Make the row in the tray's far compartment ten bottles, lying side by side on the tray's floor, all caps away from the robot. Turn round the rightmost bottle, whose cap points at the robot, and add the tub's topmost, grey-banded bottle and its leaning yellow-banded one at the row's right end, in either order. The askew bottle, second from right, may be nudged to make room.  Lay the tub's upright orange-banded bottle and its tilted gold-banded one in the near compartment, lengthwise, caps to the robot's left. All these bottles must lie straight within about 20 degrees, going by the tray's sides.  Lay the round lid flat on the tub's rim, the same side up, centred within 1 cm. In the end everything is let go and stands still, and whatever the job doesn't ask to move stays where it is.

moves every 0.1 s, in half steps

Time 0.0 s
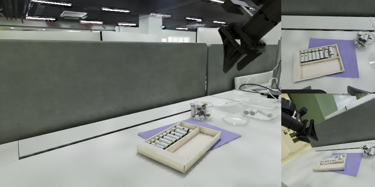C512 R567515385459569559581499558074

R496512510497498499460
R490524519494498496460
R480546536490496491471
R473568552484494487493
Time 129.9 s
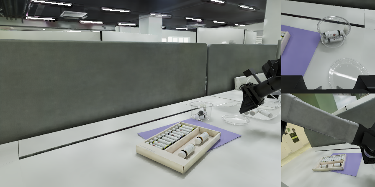C512 R610566441439561550565502576029

hold
hold
hold
hold
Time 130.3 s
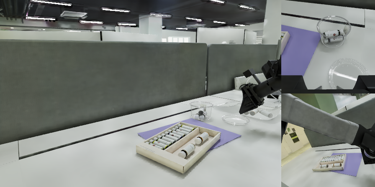C512 R610567441439561550565502576029

R488510507
R476522516
R467534524
R466536527
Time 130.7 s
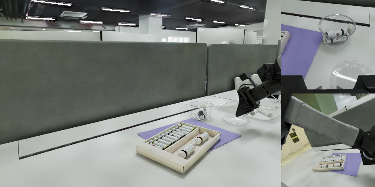C512 R605572442438562548563504577029

R480522530
R494510533507504497500
R505502535509504496500
R509496533511504496500
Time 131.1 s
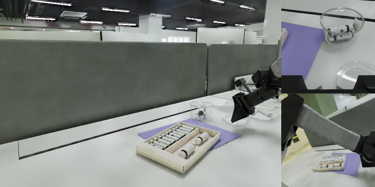C512 R602577443437562547563506577029

R508498529509504496500
R506498526509504496500
R505500524507502497500
R506504519506502498500
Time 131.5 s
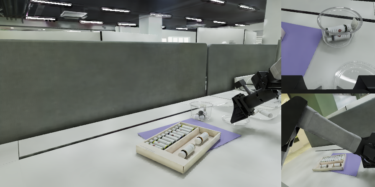C512 R602579444438562549564504577029

R506508515
R506506515
R506498515506502498500
R506494515506502498500
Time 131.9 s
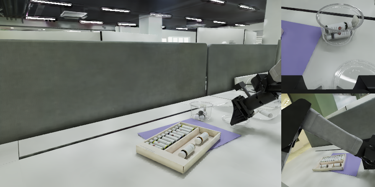C512 R602581445438561549564504577029

R505494513
R504494511
R506496509
R506496509
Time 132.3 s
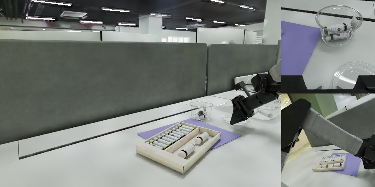C512 R602581445438561550564503577029

R505496507
R505496507
R503496507
R502496506
